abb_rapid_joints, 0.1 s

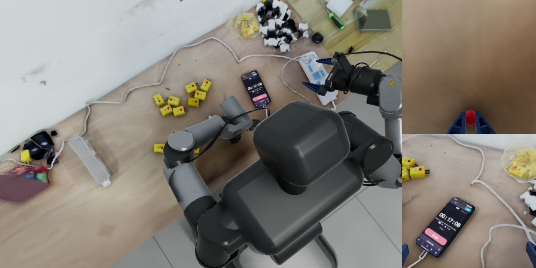R joints 35 -27 -53 -124 83 -71 38, 241 -408 248, 75 32 -57, 37 -93 -3, 101. L joints -75 9 -90 -79 -113 -68 -66, 260 -66 21, -1 -3 -100, -91 42 -1, 8. Camera 78 207 1336, 19 -13 -97, -57 -82 0
T_ROB_R: MoveAbsJ [35.2,-27.3,-53.0,-124.0,82.7,-71.0,38.1], vmax, fine, tool0;
T_ROB_R: g_MoveTo 101.0;
T_ROB_L: MoveAbsJ [-75.1,9.1,-90.5,-78.6,-113.3,-67.9,-66.5], vmax, fine, tool0;
T_ROB_L: g_MoveTo 7.7;

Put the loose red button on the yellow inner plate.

T_ROB_L: MoveAbsJ [-76.5,11.6,-89.4,-81.4,-112.3,-69.1,-66.7], vmax, fine, tool0;
T_ROB_L: g_MoveTo 1.8;
